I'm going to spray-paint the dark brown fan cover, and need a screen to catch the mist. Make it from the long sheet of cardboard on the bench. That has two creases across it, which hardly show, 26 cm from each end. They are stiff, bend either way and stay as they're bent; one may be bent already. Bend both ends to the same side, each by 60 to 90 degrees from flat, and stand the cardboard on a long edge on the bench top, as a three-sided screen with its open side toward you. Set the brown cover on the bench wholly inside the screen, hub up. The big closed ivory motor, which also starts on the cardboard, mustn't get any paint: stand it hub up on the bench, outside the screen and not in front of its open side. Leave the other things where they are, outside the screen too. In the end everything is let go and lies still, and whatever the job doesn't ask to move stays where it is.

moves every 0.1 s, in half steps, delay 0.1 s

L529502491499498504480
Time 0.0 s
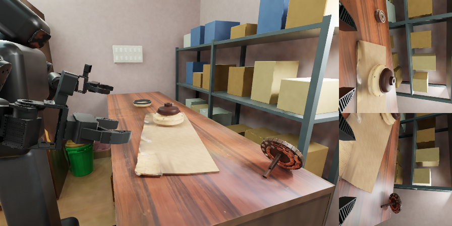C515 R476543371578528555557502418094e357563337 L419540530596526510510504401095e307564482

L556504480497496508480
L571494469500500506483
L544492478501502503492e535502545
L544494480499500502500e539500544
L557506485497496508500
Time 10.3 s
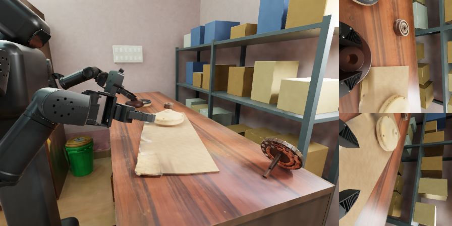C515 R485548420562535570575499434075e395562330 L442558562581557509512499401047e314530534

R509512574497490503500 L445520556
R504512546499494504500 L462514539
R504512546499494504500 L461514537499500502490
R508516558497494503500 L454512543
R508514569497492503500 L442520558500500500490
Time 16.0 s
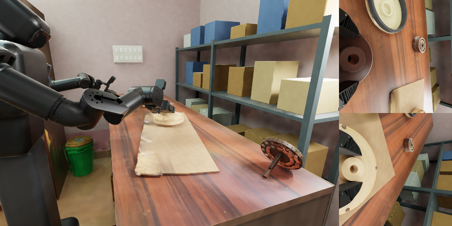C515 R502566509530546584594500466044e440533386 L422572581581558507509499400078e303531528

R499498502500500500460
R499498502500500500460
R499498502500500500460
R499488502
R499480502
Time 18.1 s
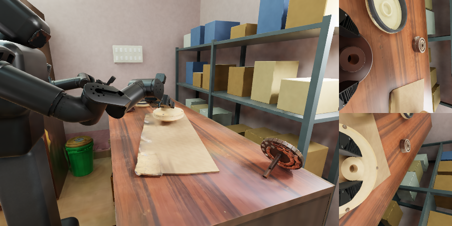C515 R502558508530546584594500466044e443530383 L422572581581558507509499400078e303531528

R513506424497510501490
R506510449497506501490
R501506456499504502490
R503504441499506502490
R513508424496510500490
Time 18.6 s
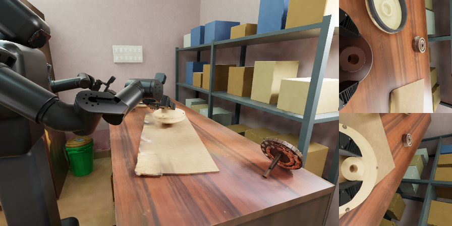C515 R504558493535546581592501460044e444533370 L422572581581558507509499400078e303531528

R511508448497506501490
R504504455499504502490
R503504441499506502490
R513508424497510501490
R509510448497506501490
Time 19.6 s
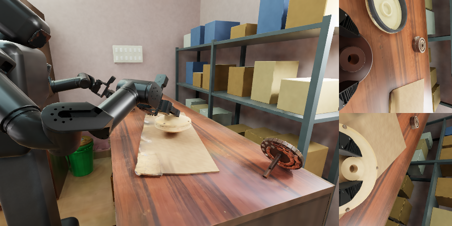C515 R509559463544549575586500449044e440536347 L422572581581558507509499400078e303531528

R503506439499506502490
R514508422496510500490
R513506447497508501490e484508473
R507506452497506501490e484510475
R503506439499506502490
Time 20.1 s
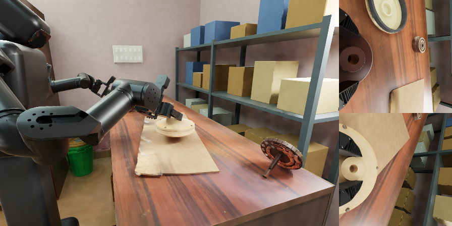C515 R511558450548550572583501444044e437536337 L422572581581558507509499400078e303531528

R510508422497508501490
R511508447497508501490
R507506452497506501490
R506506438497506501490
R515508420497510501490
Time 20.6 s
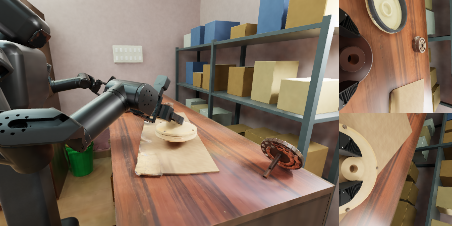C515 R513559434551551569580501440044e432535328 L422572581581558507509499400078e303531528

R509506448499508502490
R505506451497506501490e481502476
R506506438497506501490
R515508418495510502490
R510508444497508501490
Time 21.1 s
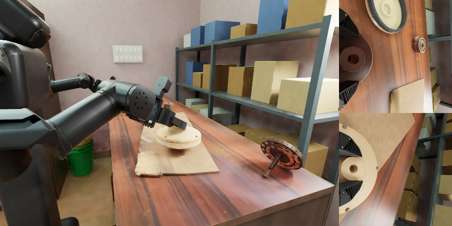C515 R515559418555553564576501434044e427533319 L422572581581558507509499400078e303531528

R505504451499506502490
R507506436499508502490
R516508416496512500490
R510508444496508500490
R506508449497506501490
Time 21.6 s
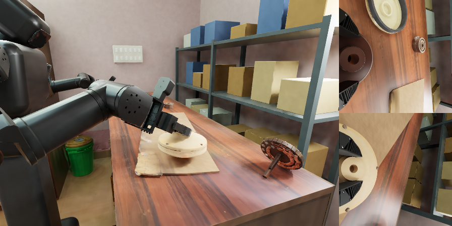C515 R517559405559554560571501430044e422528311 L422572581581558507509499400078e303531528

R507506436499506502490
R516508416495510502490e473482471
R511508442497508503490e482494485
R508508443497508501490
R509508431497508501490
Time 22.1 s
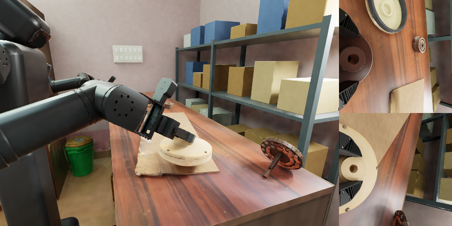C515 R519559392561554558568502427044e417524305 L422572581581558507509499400078e303531528

R514508416495510502490
R511508442497508503490
R510508444497508501490
R509506431497508501490
R515508414495510502490
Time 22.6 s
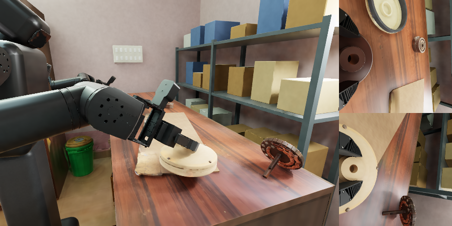C515 R521559376564555553563501423044e412518300 L422572581581558507509499400078e303531528

R511508440497508503490e484498492
R508508443497508501490e483508494
R508506433497508501490
R514506422497510503490
R510506440497508503490
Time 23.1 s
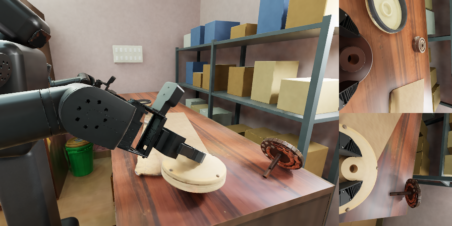C515 R523559361567556549559501419044e407516297 L422572581581558507509499400078e303531528

R506518455497506501490
R504528465
R504528467497506503490
R503522474497506503490
R502520477
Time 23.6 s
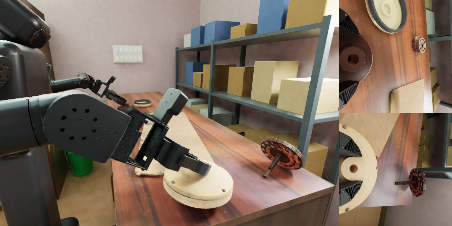C515 R524563355568557546556500417044e405517296 L422572581581558507509499400078e303531528

R501518481
R499518487
R499518491
R501522492
R499522491
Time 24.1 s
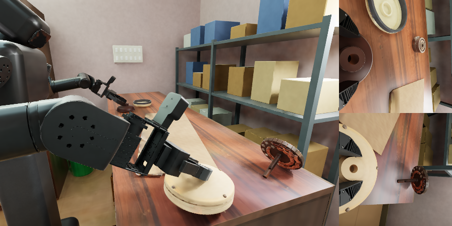C515 R525565353568557546555500417044e405518296 L422572581581558507509499400078e303531528

R499516491
R501512492
R501512492499500502535
R498510493499500502535
R497514490497502503531
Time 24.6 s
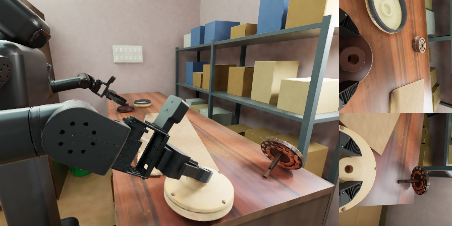C515 R526563354570554547556500417063e405519296 L422572581581558507509499400078e303531528

R488534487495502507514
R488536487495502507500
R491526490498502506500
R496516494
R497510497
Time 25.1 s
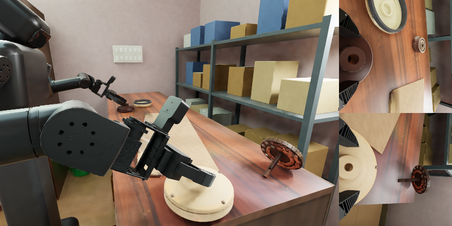C515 R525567353569557545555500417078e405519296 L422572581581558507509499400078e303531528

R498504499
hold
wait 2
R492458497495492496500 L494454498506506500500
R482418496488486493500 L487410495513512500500
R482426502483480487462 L502420494520518499462
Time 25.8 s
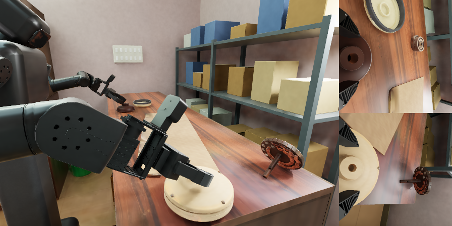C515 R523560352567558546559496419078e403518295 L421563580582557506505503400078e303529529

R476464512482476485462 L517458489521522501462
R471496515481474487469 L530490483521524501468
R472500519481474487487 L539502482523526500486
R472504519481474487500 L537516482522526504500
R470506519481474487500 L539514482522526504500
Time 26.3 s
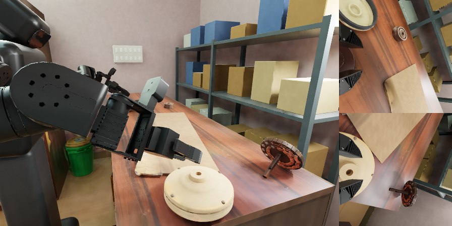C515 R516556355564558551574474438041e399516293 L429558576582557500482525405040e305522533

R470508517481474487500 L540512483523526502500
R470506519481474487500 L540512483525526503500
R470506519480474486500 L540512485525526503500
R470506519480472486500 L540510485523526502500
R470506519481472487500 L539512487523524502500
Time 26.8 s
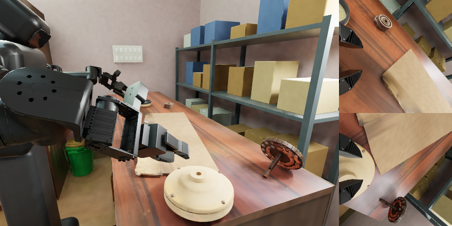C515 R509558359558560555581454463041e394516292 L440559571580559492460544420040e314512540

R470508517481474487500 L539512487525526501500
R470508517481474487500 L537512486525526503500
R470506519481474487500 L536514488524524505500
R472506517481474487500 L536514488525526503500
R470506517480474486500 L535520487524526505500
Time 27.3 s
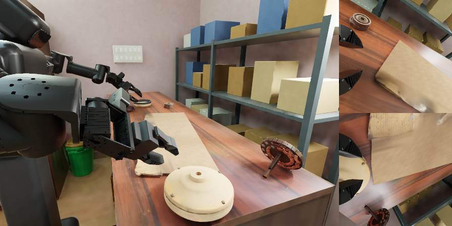C515 R502559364553562558580440492041e391515291 L452560567578561487443560444040e329495545

R470508517480474486500 L535522487524524505500
R470506519481474487500 L537516486525526503500
R470506517481474487500 L537514486525526503500
R472506517480474486500 L539512487525526503500
R473508516479474488500 L540512485525526503500
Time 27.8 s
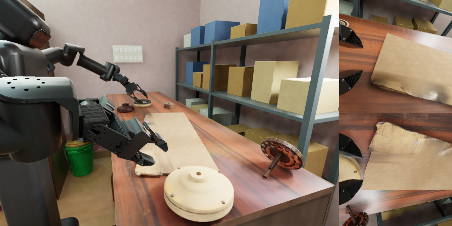C515 R494561368548566557569431522041e391513291 L462563563573566483432568474040e348486545

R472508517479472488500 L541512487523524502500
R479516516480472486500 L538516489523526502500
R484524515481474487500 L537522492525526501500
R496538511483476487500 L530534498523524500500
R503544510485478490500 L523540502521522501500
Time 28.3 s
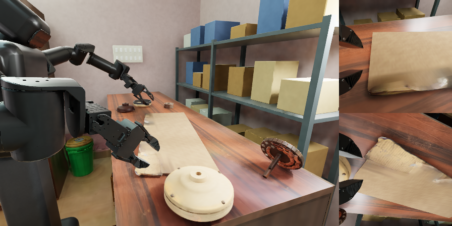C515 R490566372543570557551429549041e394511291 L472567559568570481429570507040e365487541

R503538503487486495500 L512536507514514503500
R504530501491490497500 L509528505510510502500
R506528502493490495500 L506524507510508502500
R504526501492492497500 L505522504508508501500
R502522501492494497500 L506516502504506500500
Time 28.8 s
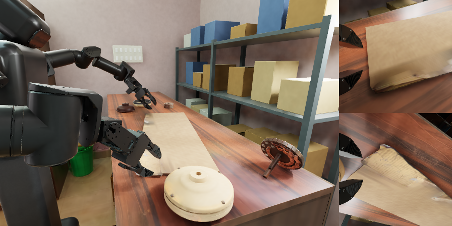C515 R492573373541573555542432559041e400507292 L475574560565573481430568522040e374492537

R502516501494494498500 L503516503504504501500
R503516499496496499500 L503514503504504500500
R502514501496496499500 L504512501504504500500
R502516501496496499500 L502512501504504501500
R502514501496494499500 L504510501504506501500
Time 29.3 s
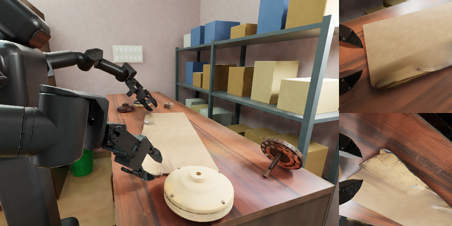C515 R493576373541573554538432563041e403505293 L476577561564574482431567527040e378496536

R501512498 L501506503
R501506498 L499504504
R498504499
R497502501
R497502501
hold
R496512505 L498512499
R495520509 L497520497
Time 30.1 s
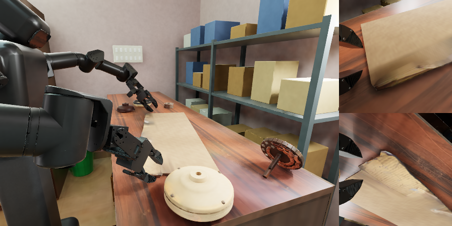C515 R493578373540574554537433564041e405504293 L476578561564574481431567529040e379497535

R495520509 L497522497500498500500e494500504
R496512511 L499516491
R498508512 L500508487
R496510511 L499508485
R494510511 L497508486
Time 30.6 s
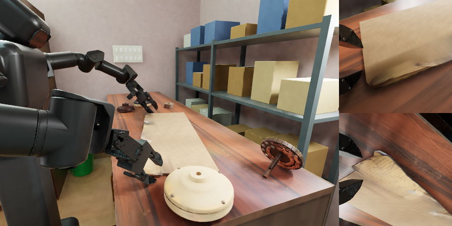C515 R493580376541574554536433564040e407503294 L477581559565574482431567528040e378497535

R491510512 L495508485
R489510513 L495508483
R488510510 L495508483
R485510507 L495508483
R485510507 L495508483
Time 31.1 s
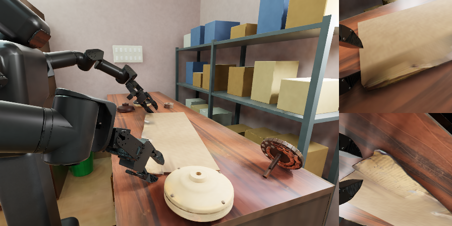C515 R494580377542574553537433564041e408503294 L477581559565574484431567528040e376494536

R485510507 L496508482
R485510507 L496508482
R485510507 L495508483
R485510507 L495508483
R485510507 L495508483
R485510507 L495508483
R485510507 L495508483
R485510507 L496508482
R485510507 L496508482
R485510507 L495508483
R485510507 L495508483
R485504505 L495504483
R483498505 L495498485
R477492500 L474492478497502501500
R472488496501494503500 L457488473498498499500
R472488494500492500500 L442490468496496499500
R476490491501494498500 L437492464496496499500
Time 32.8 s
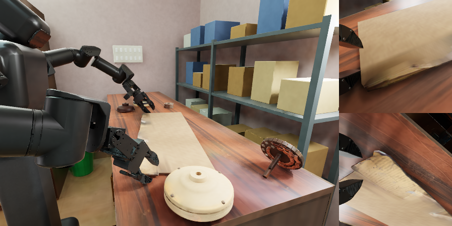C515 R489580375538575554536435566041e404505293 L469580557565574485430566527040e367488540

R471492491503494499500 L432494464496496500500
R482492497 L464494472
R482492497503496499500 L464494472498500499500
R474494495503494499500 L445496469498498499500
R469496491502492501500 L432498464496496499500
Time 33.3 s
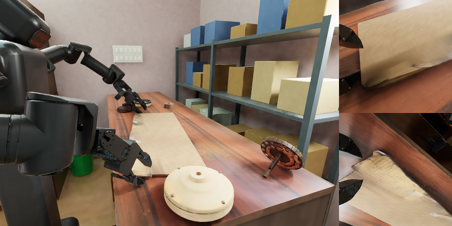C515 R483580372536575555533434567041e397509291 L454580553565575488429566524040e349485544

R482494497 L464494472e433518507
R484492496 L464492470496498499500e428532505
R474494495503494499500 L448492468496496499500
R469494493503492499500 L447496465497496497500
R485492494 L471490470498498495500
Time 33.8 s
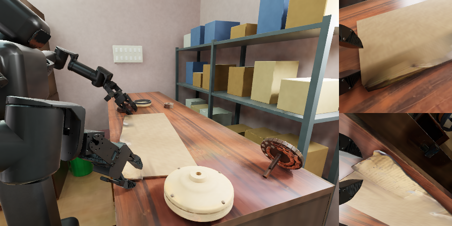C515 R476580369533575557530434569041e391511291 L440581549565575491427566520040e329489545

R496494500 L489490477e495470496
R487494501503496499500 L469494476497500501500
R474494497502494501500 L444500466496496500500
R468494494502492501500 L428502463
R479494499 L454504470
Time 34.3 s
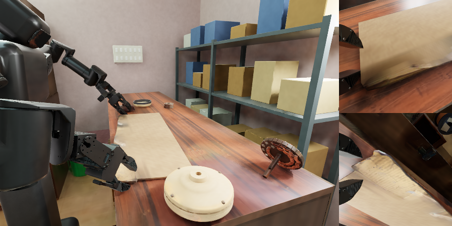C515 R472580367532575558528434570041e387513290 L430579545567574493428567518040e325478542

R480494501503496499500 L457500473497498501500
R473494498503494499500 L443498468498494499500
R467494496503492499500 L429502461497494501500
R468492494503492499500 L429502461
R468492494502492501500 L431500462497496501500
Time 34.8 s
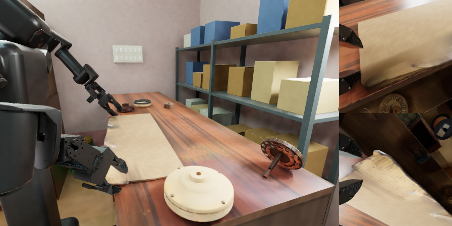C515 R466580364529575559524434572041e381514290 L415579540567574496427567515040e323466537

R467494496502492501500 L431500462497494501500
R472500496503494499500 L437506462496496500500
R475504499504494500500 L444512466496496500500
R489502490 L464510489
R500504477 L482506508
